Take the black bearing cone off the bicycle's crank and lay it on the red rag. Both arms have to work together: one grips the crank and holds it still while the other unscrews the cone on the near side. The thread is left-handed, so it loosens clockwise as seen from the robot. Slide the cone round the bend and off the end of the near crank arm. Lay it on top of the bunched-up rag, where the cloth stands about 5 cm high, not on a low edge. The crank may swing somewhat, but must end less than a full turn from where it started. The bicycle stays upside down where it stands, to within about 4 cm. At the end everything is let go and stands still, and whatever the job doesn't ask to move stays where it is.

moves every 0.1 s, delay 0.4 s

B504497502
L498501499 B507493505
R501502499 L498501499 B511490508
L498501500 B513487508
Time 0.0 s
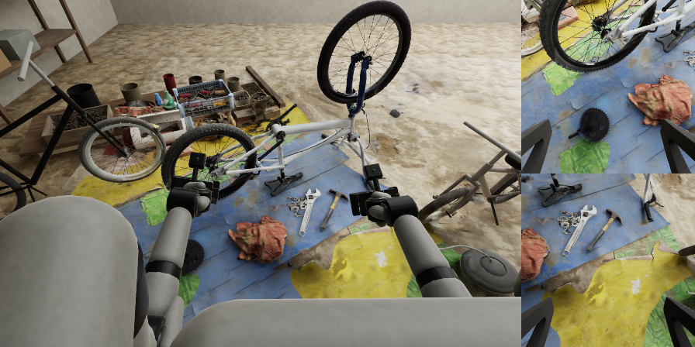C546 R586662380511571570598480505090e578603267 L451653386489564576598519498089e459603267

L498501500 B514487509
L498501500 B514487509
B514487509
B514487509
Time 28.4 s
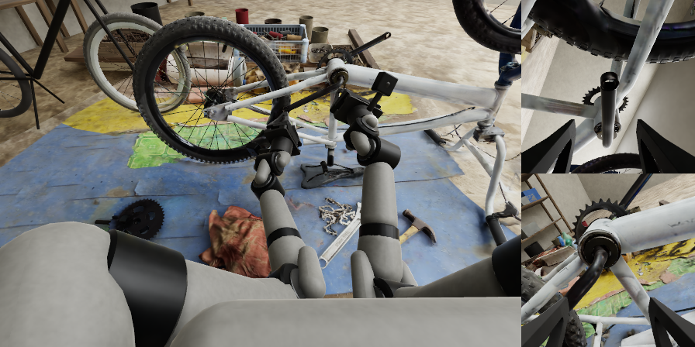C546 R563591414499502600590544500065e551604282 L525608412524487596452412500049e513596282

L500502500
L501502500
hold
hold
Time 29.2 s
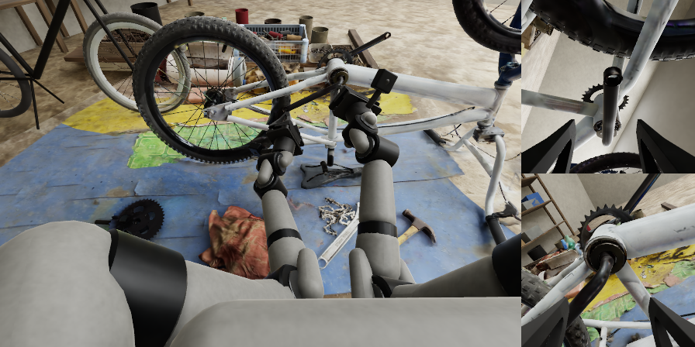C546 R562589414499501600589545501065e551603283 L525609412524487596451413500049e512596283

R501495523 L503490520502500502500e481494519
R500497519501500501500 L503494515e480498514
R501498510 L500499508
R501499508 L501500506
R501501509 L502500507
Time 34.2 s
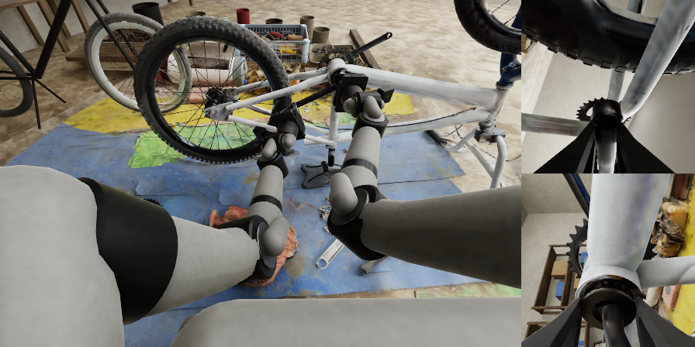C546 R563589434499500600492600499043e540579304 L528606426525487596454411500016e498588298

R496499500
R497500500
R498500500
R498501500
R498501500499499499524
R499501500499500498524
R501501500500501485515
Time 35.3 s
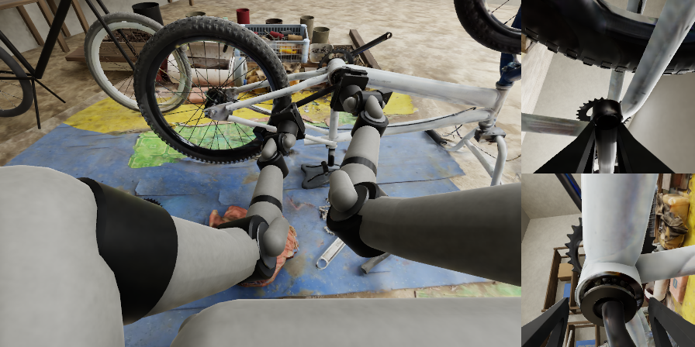C546 R562588434497501600493600499065e541579304 L528606426525487596454411500016e498588298

R508505499501501456500
R508505499501501461500
R505505499501500465500
R505505499501500474500
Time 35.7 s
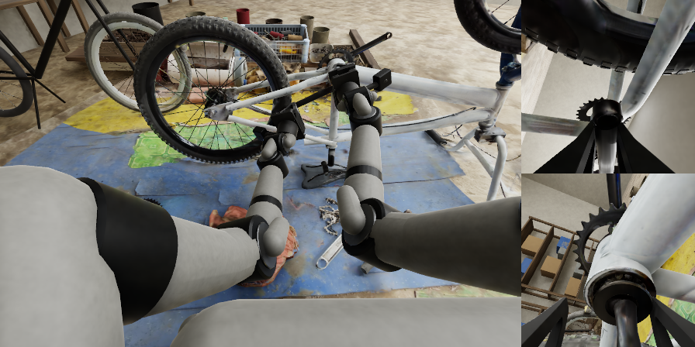C546 R560587435497501600543590500066e547585302 L528606426525487596454411500016e498588298

R503506499500500483500
R502504500500500492500
R501502500500500497500
hold
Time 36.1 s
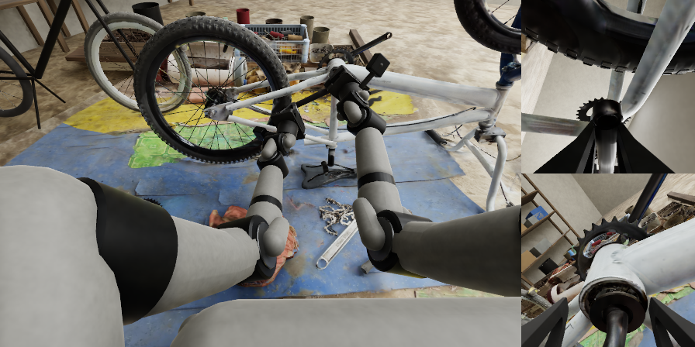C546 R562588435498501600583556501066e555588300 L528606426525487596454411500016e498588298

hold
hold
hold
hold
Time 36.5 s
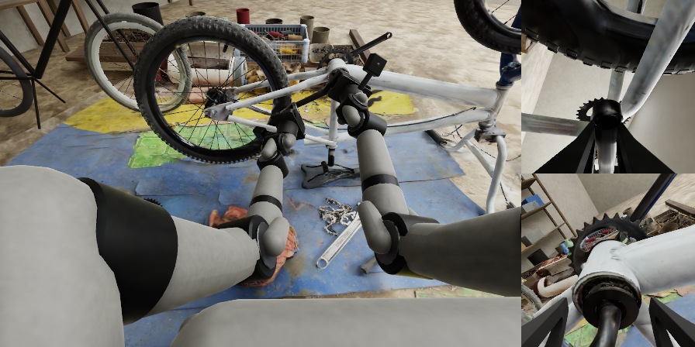C546 R562589434498501600588548501066e557589300 L528606426525487596454411500016e498588298

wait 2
R499501500501500499471
R499501500500500499471
R499503500499500500485
R500503500500500500494
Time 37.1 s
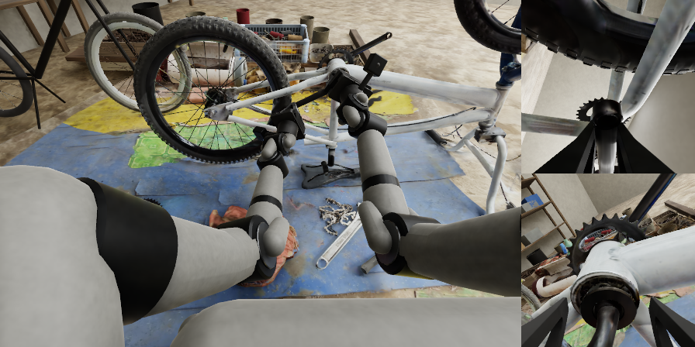C546 R562589434498501600588547501066e557589300 L528606426525487596454411500016e498588298

R500503500500500500494
R500504500499500500493
R500503500499500508490
R500503500500499515504
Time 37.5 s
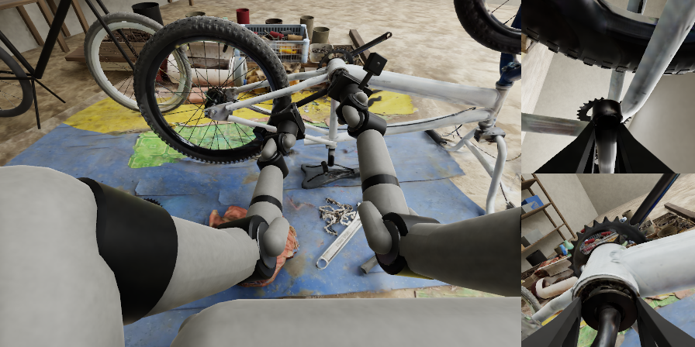C546 R562588434499500600589546501044e557589300 L528606426525487596454411500016e498588298

R498503500499499529500
R498503499499499540500
R497502499500500544500
R497500500500500544500
R496500500500500544500
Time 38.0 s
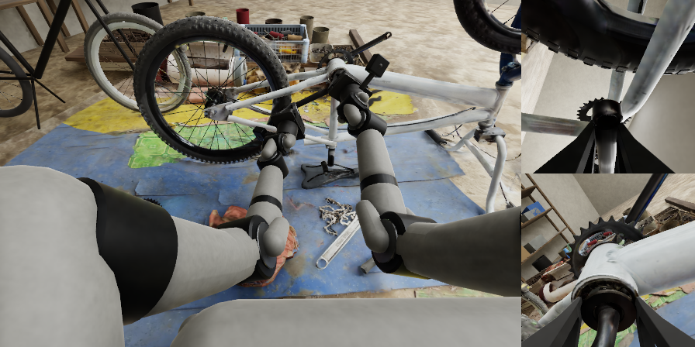C546 R563588434498501600577564501043e554588300 L528606426524487596454411500016e498588298

R496500500500500544500
R496499500499500534500
R495499500500499523500
R496499500500499512500
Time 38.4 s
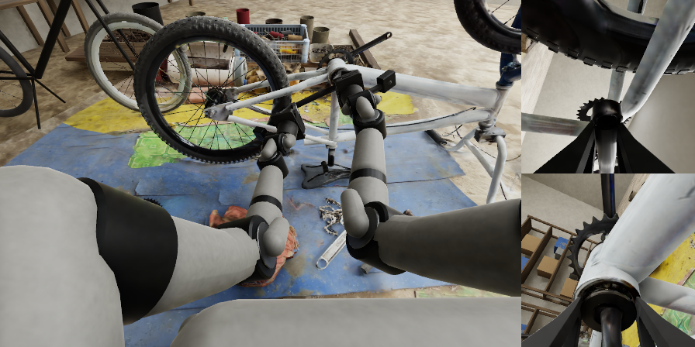C546 R563589434498501600533595500043e547585302 L528606426525487596454411500016e498588298

R496499500500499504500
R496499500e502504499
R496500500e502504499
R497499500
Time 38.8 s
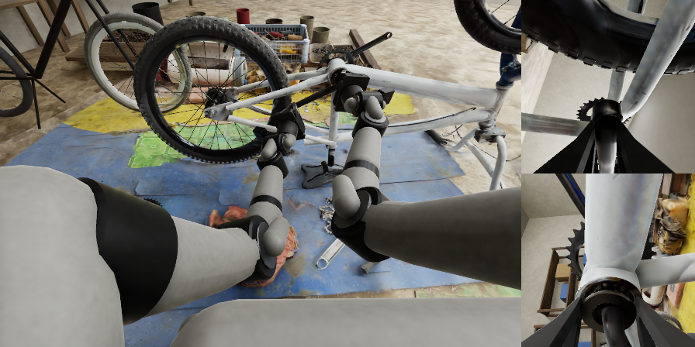C546 R563589434498501600492600499043e542580304 L528606426525487596454411500016e498588298

R498500500
R498500500
R498500500
R498500500501500499524
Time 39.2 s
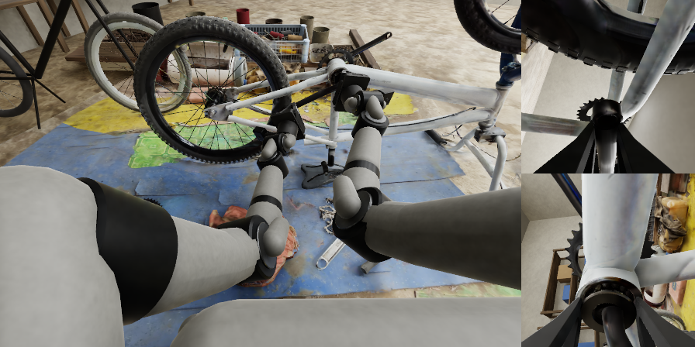C546 R563589434498502600490599498043e542580304 L528606426525487596454411500016e498588298

R498501500501500498524
R498501500500500486515
R502502500500500474500
R504504499501501464500
R509507498501502459500
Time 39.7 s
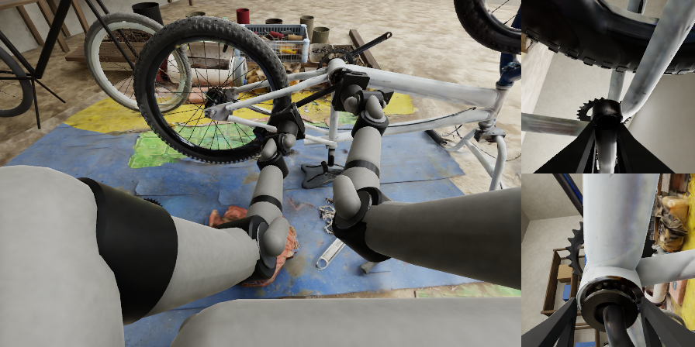C546 R562588434498501600490600499058e542581304 L528606426525487596454411500016e498588298

R507508499501501457500e527517493
R507505499501501457500
R506505499500500460500
R506506499500500465500
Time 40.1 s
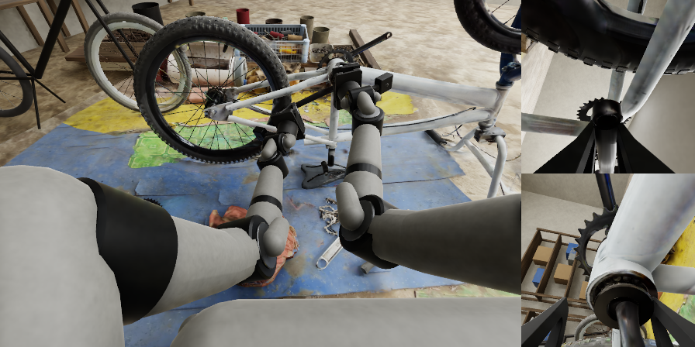C546 R560587435497501600529596500066e546584302 L528606426525487596454411500016e498588298

R506505499500501475500
R504504500500501482500
R502501501501500491500
R502501500500501497500
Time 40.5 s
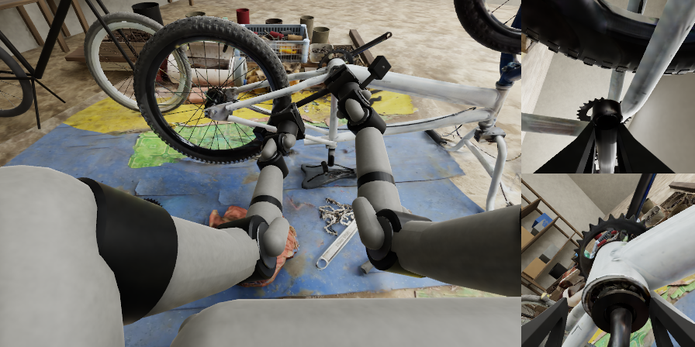C546 R561587435498501600577564501066e555588300 L528606426525487596454411500016e498588298

R503502500
R502502500
R502502500
R502502500
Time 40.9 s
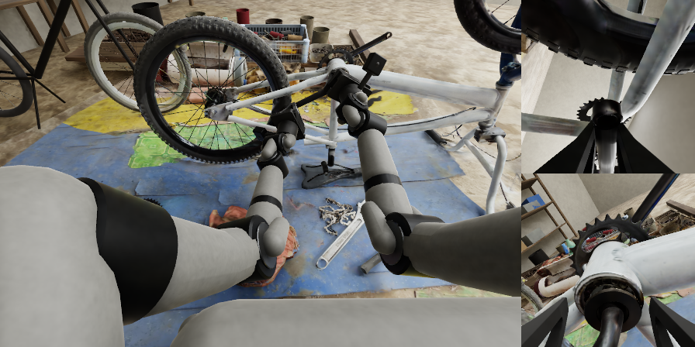C546 R562588434498501600588548502066e559588300 L528606426525487596454411500016e498588298

R502502500
R501502500
hold
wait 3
R500501500500500499471
